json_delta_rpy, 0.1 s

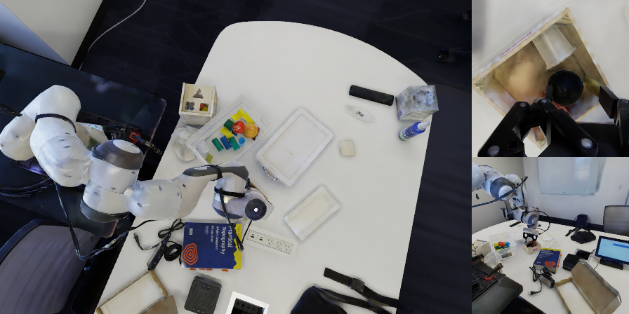R 633 45 76, -12 21 -97, -46 85 25, 60. Camera 630 -79 1423, -6 18 -98, 95 33 0

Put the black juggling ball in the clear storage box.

{"arm": {"position": {"x": 0.3, "y": 0.1, "z": -5.5}, "grip": 0.70}}
